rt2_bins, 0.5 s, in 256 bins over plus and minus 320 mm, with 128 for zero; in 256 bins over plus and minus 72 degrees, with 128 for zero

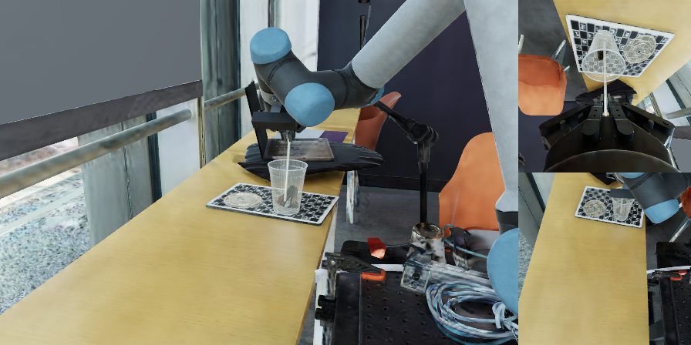R 495 -419 194, 0 -69 -72, 100 0 0, 6. Camera 304 584 415, 24 -92 -30, -97 -25 0

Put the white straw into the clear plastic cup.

0 128 128 129 128 128 128 241
